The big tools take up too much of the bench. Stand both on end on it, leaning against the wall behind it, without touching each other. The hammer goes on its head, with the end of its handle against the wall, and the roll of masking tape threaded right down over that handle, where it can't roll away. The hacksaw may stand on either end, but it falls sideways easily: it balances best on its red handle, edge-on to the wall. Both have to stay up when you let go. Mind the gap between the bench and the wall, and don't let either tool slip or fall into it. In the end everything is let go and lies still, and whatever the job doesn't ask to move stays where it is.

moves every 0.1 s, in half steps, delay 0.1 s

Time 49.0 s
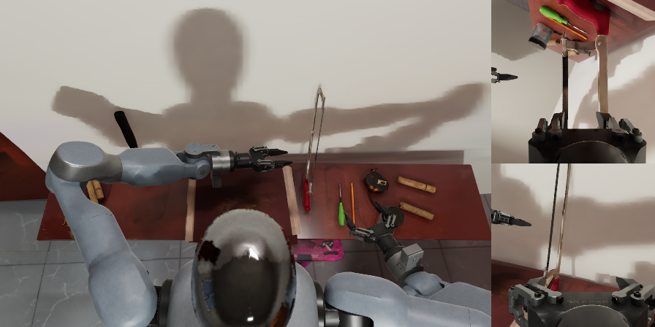C566 R591768340467537587594500535103e635659239 L542765377598516516479539590049e403699333

hold
hold
hold
hold
hold
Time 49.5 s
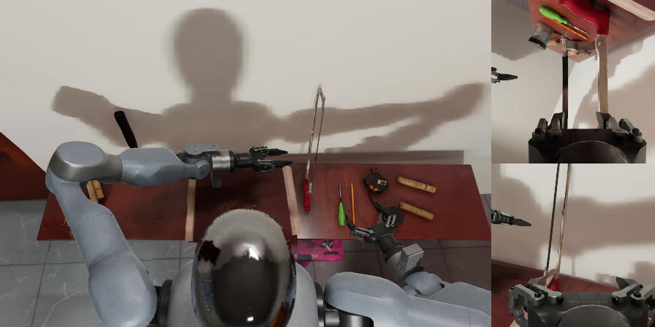C566 R591768340467537587594500535103e635659239 L542765377598516516479539590049e403699333

done
